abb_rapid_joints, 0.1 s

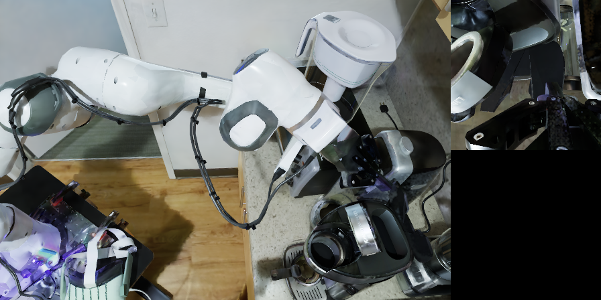R joints -9 51 -69 -74 22 153 28, 479 -743 403, 6 -87 -50, 100 6 0, 0. Camera 96 -637 937, 45 29 -84, 55 -84 0
MoveAbsJ [-9.0,51.4,-69.2,-73.8,21.7,153.3,28.0], vmax, fine, tool0;
g_MoveTo 0.2;

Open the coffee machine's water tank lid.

MoveAbsJ [-10.2,53.1,-69.3,-71.8,21.7,154.3,29.2], vmax, fine, tool0;
g_MoveTo 0.0;
